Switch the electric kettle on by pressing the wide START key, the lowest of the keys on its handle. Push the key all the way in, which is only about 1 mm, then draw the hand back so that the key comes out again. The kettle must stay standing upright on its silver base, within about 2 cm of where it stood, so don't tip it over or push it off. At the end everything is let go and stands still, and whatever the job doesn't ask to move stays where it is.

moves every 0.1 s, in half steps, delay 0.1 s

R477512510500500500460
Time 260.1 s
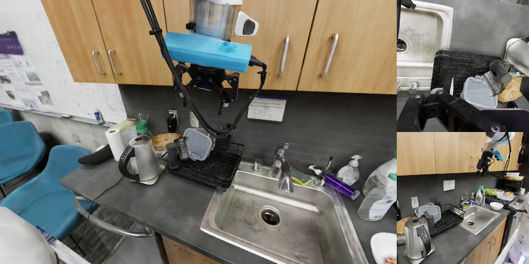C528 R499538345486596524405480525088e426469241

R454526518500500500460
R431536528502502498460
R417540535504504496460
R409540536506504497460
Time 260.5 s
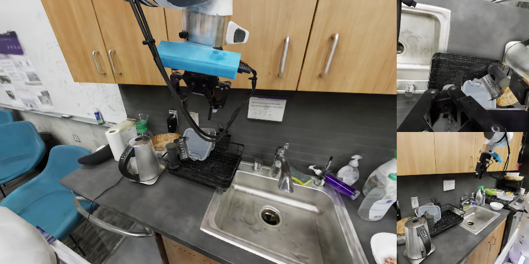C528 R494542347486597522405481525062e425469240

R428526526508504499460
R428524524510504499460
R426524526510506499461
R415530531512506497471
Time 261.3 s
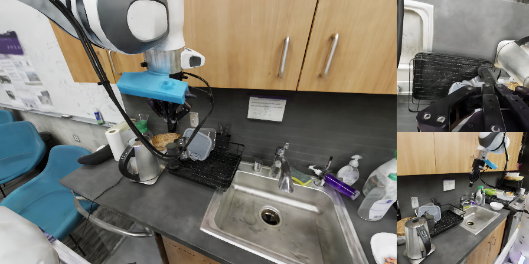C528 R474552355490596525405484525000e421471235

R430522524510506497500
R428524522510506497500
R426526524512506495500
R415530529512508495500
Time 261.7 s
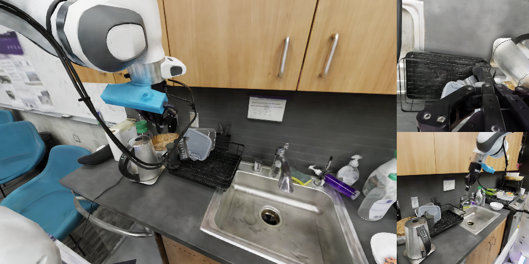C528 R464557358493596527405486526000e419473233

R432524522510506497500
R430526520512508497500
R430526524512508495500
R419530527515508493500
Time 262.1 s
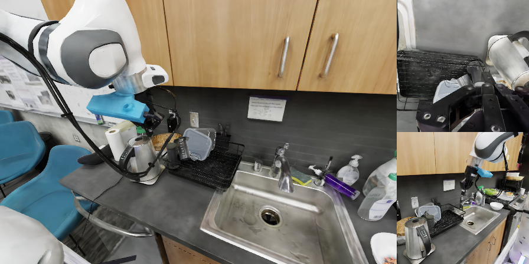C528 R454562362497595531405488528000e418473231

R434524520510506495500
R432526520512508495500
R430528524512508495500
R419532527515510493500
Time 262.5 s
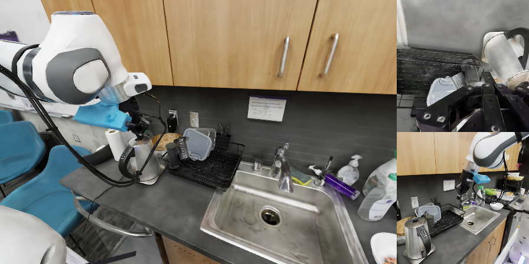C528 R444566366501594535405491529000e417474231

R436526521510508495500
R436532525510508495500
R433534528512508495500
R423540534515510493500
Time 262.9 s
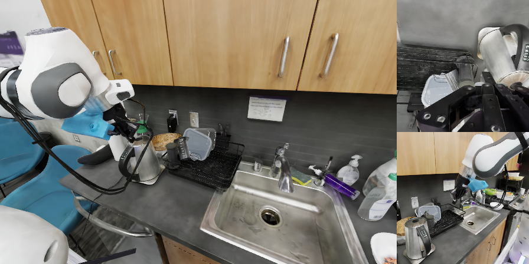C528 R435570369507592540405494532000e415473233

R435534527510508497500
R435536527510508495500
R437538531511508493500
R431542536513510491500
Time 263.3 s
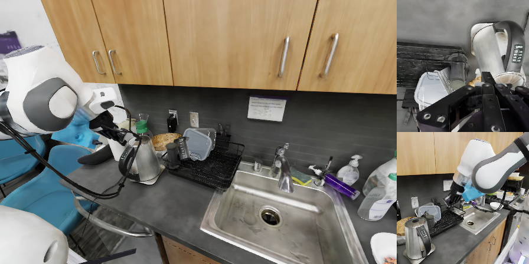C528 R424575372512589544406495534000e412472238

R449536530511508493500
R449536534511508491500
R444536539513510491500
R434540546513510487500
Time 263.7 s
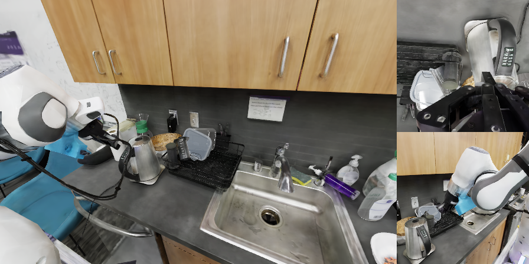C528 R415581376518585549407498537000e404472244

R447532538511508491500
R448532540511508491500
R454530542511508491500
R454532542513508491500
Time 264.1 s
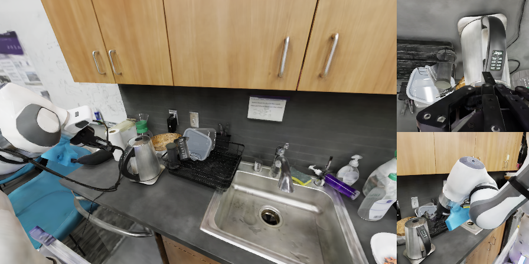C528 R406587380524582552409501541000e393474251

R469520533511506493500
R479514530511506491500
R485512529509504491500
R485512529509504491500
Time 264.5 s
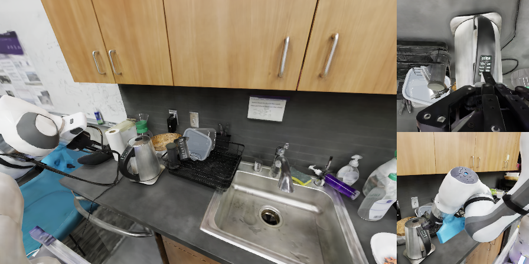C528 R401592383528579554410502543000e384478256

R487510529509504491500e443542507
R490506527509504491500e449540504
R494506526511504493500
R496504524511504493500
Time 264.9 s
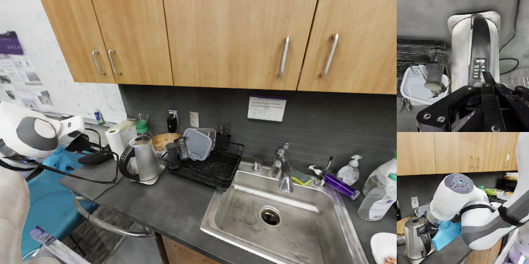C528 R398595386531578555410504544000e378482258

R496506522510504495500
R496506522508504495500
R498502520508504497500
R501498516506504497500
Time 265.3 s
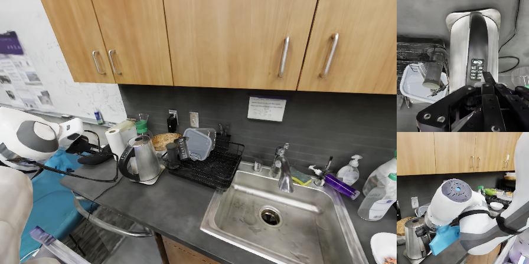C528 R397597387533576557411505545000e375485258

R501496514506504499500
R501496512506504499500
R501496510
R501496510
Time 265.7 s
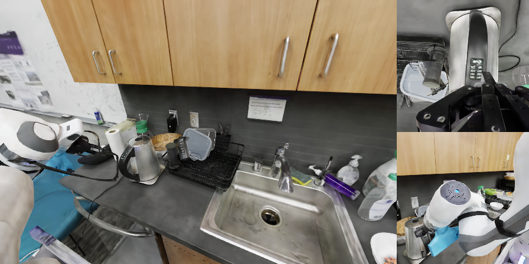C528 R397597388533575557411505545000e373486259

R501496510
R501496506
R502498504
hold
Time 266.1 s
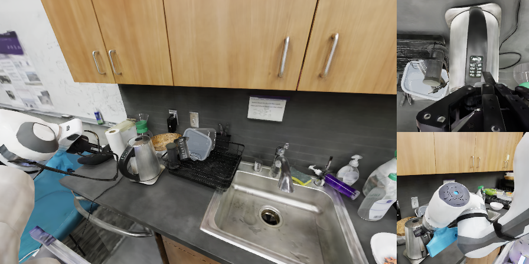C528 R397596389535574558412505546000e372488258

hold
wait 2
R500506500
R502512502
R504514504
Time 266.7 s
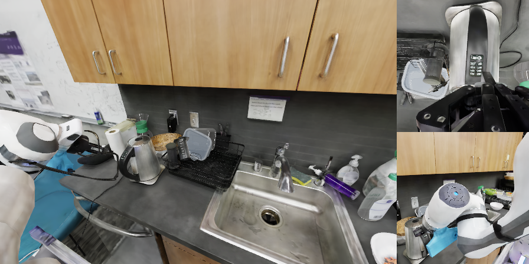C528 R397596389535573559412505547000e371488259

R506516504
R506516504
R504514504
R504516504
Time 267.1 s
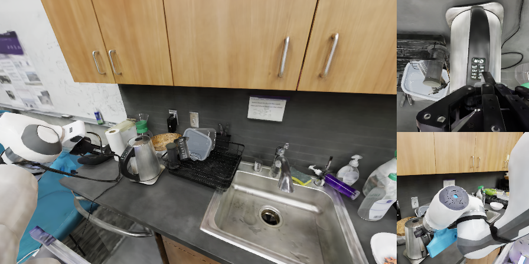C528 R399599390535573558412505547000e370489261

R504516504
R502516504
R503516506
R503516506
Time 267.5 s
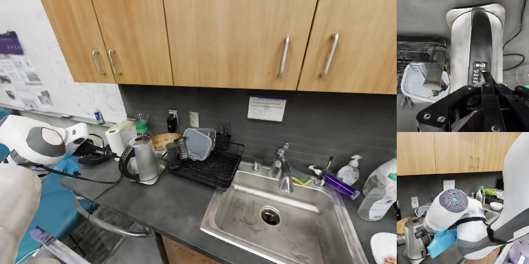C528 R399601391535573558412505547000e369490264

R503514506
R503514506
R503514508
R501512508
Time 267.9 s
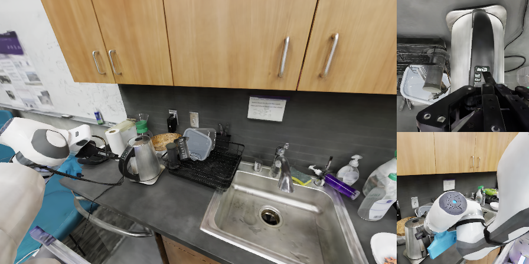C528 R400603391535574558412505547000e369490266

R503512508
R503512510
R503512510
R503512510
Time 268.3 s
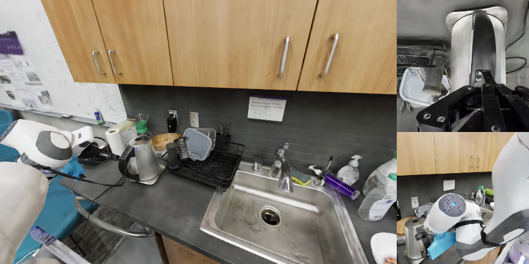C528 R401605392535574558412504547000e368491269

R505512512
R503510512
R503508512
R501508510
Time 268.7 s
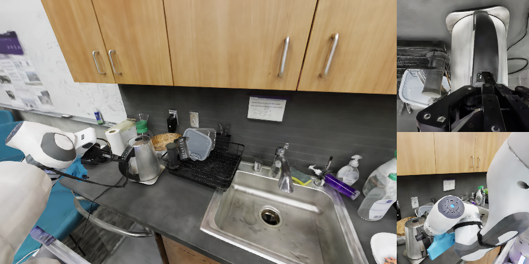C528 R402607393535574558412504547000e367492272

R499506510
R499506510
R499506510
R501506510
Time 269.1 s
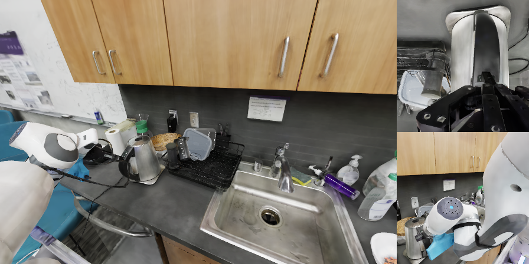C528 R403609394535574558412504547000e367493274

R501506510
R501508510
R503510510
R500500500500500500500
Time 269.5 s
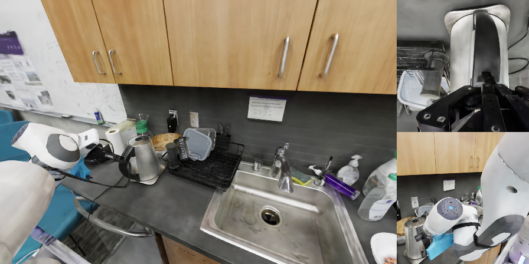C528 R403609395534574558412504547000e366493275

R500500500
hold
hold
R491476483500500500540
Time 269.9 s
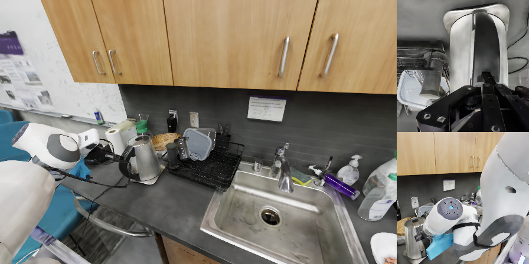C528 R403609395534574559412503547000e366493275

R481452468500500500540
R474430454498500500540
R469420439496500500540
R472418433496500502540
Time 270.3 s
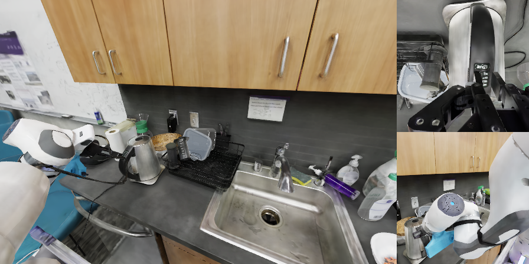C528 R401602394535572560412503547025e368492268

R476420432494500501540
R489448445492500501540
R499476460492498501540
R508498475492498499533
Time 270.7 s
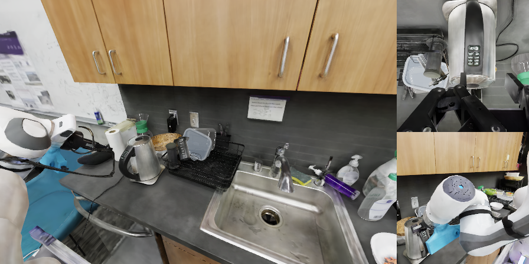C528 R395590388534571561412501547060e373488252

R516508481492498499524
R515508485492498499515
R511506487492498499506
R507506489492498499500
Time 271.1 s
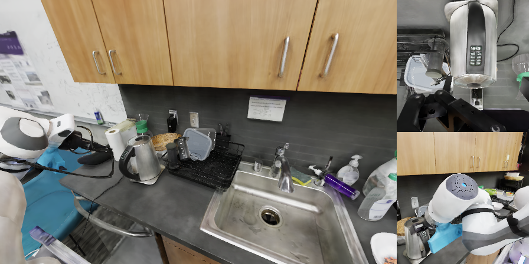C528 R396589386534572561412502548089e374487250

R499506490494498501500
R495506492
R497504494
hold
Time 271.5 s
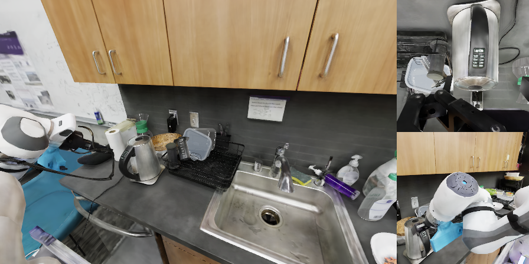C528 R397590385534573559412503547088e376486250

hold
hold
hold
hold
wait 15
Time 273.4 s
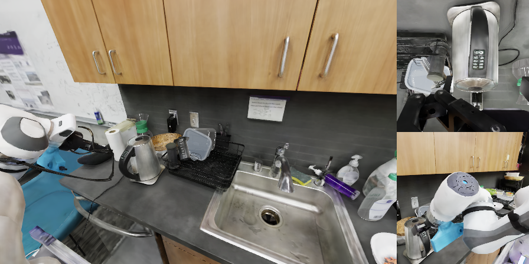C528 R397590385534574559412503546088e376486250

hold
hold
hold
hold
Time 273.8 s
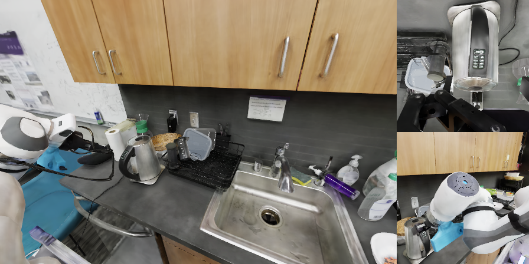C528 R397590385534573559412503547088e376486250

hold
hold
hold
hold
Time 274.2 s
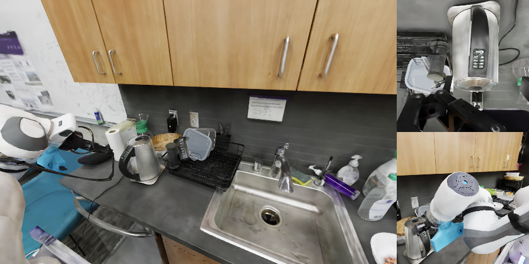C528 R397590385534573559412503547088e376486250

done
